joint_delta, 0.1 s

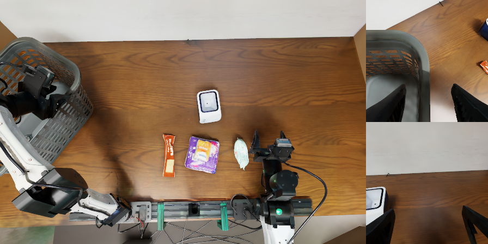R joints -3 0 1 -6 1 0, 242 -261 184, 99 -7 -10, -7 -100 2, 81. L joints 40 103 113 -87 44 72, 347 394 312, 57 -41 -71, -58 -81 1, 54. Camera 39 30 944, 32 0 -95, -2 -100 0

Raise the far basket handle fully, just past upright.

R500500500500500500499 L469501485524447454495
